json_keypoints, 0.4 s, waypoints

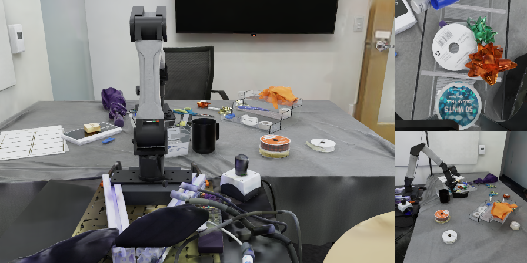R 380 28 37, 34 13 -93, 37 -93 1, 67. Camera -841 -113 465, 95 0 -32, 0 -100 0
{"arm": {"points": [338.9, 12.6, 148.9, 363.3, 68.2, 36.5, 395.8, -12.8, 37.4]}}

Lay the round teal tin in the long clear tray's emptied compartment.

{"arm": {"points": [340.2, 12.3, 138.5, 366.3, 58.8, 25.7, 391.4, -4.5, 26.0]}}
